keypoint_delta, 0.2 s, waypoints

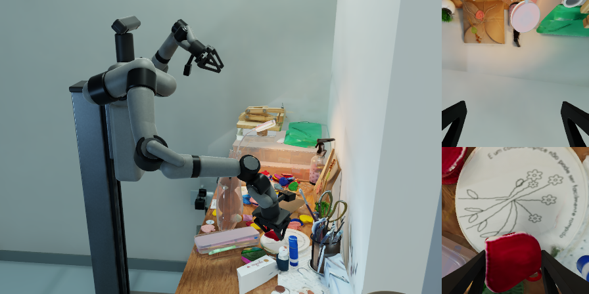R 169 736 1221, 20 95 22, 74 1 -68, 50. L -6 304 1728, 77 63 -9, 12 -1 99, 89. Camera 794, 0 34 94, 100 0 0

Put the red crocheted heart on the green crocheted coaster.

R494497497505500497498500503 L500500500499500496501500504
